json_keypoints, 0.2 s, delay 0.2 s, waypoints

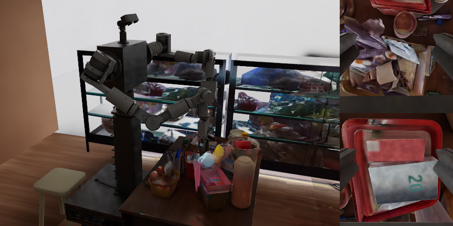R 505 -177 150, 6 0 -100, -4 -100 0, 74. L 467 -4 305, 3 -31 -95, -100 -8 -1, 73. Camera 849 -1678 947, -32 88 -34, 94 34 0
{"right": {"points": [498.1, -177.0, 269.4, 506.7, -129.7, 149.8, 503.2, -223.9, 149.4]}, "left": {"points": [462.9, 33.9, 419.0, 420.4, -7.2, 304.8, 512.9, 0.0, 305.4]}}

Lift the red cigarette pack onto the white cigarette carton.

{"right": {"points": [504.0, -176.6, 262.6, 514.4, -129.2, 143.2, 509.8, -223.2, 142.6]}, "left": {"points": [463.3, 33.6, 419.6, 419.5, -7.9, 305.7, 513.4, -0.8, 306.0]}}
